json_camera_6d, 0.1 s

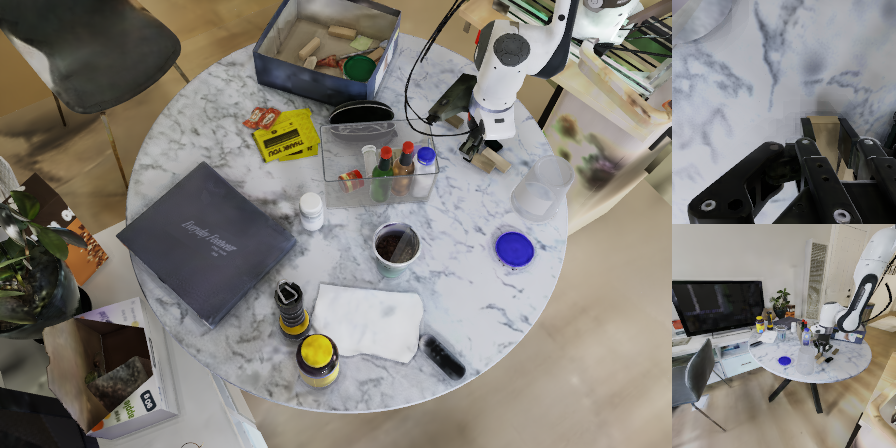R 332 -173 1290, 0 46 89, 63 -69 36, 24. Camera 1094, 0 -45 -89
{"arm": {"position": [0.332, -0.173, 1.290], "rotation": [-0.775, -0.561, 0.292, 0.632, -0.688, 0.357], "gripper": 0.024}}

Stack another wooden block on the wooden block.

{"arm": {"position": [0.321, -0.215, 1.270], "rotation": [-0.770, -0.568, 0.290, 0.637, -0.687, 0.349], "gripper": 0.000}}
